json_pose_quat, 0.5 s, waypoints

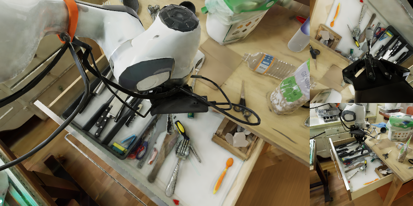R 583 -291 277, 4 1 -100, -68 73 -2, 7. Camera 333 -448 850, 34 30 -89, 65 -76 0
{"arm": {"position": [0.583, -0.291, 0.277], "rotation": [0.021, -0.364, 0.931, -0.003], "gripper": 0.007}}

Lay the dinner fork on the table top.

{"arm": {"position": [0.669, -0.095, 0.315], "rotation": [0.012, -0.409, 0.912, 0.004], "gripper": 0.000}}
